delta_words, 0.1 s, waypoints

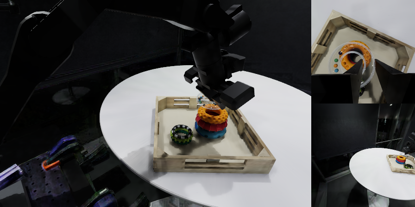R 170 242 397, 39 91 16, 42 -1 -91, 19. Camera 367, 0 52 85, 100 1 0

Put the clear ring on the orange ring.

R right 3 up 1 tipaway 0 close 11
